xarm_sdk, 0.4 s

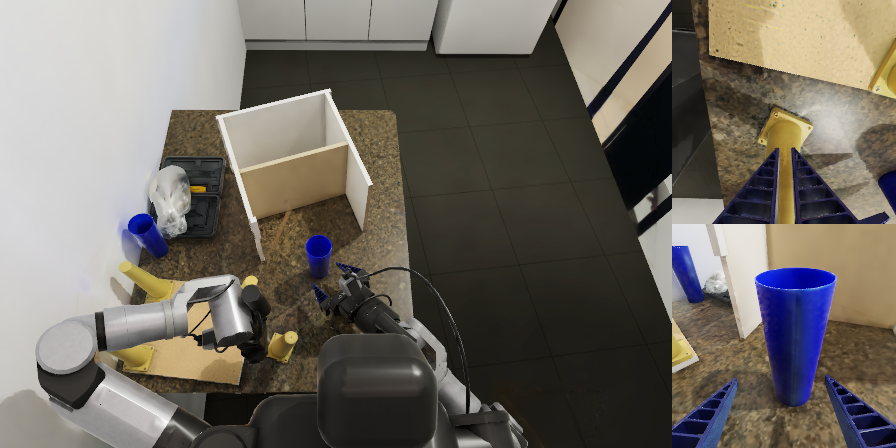R 439 31 76, 74 63 -22, 65 -76 0, 84. L 263 182 82, 4 -7 -100, 99 12 3, 14. Camera -33 40 1172, 49 -3 -87, -3 -100 2
right.set_servo_cartesian([438.5, 31.3, 76.1, -180.0, -77.2, 40.4])
right.set_gripper_position(692)
left.set_servo_cartesian([263.4, 182.5, 81.8, 178.3, 4.5, 96.7])
left.set_gripper_position(113)

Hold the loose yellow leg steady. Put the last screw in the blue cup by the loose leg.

right.set_servo_cartesian([384.7, 36.4, 74.2, -179.0, -77.0, 45.7])
right.set_gripper_position(638)
left.set_servo_cartesian([258.6, 183.1, 76.5, 178.6, 3.2, 95.6])
left.set_gripper_position(117)
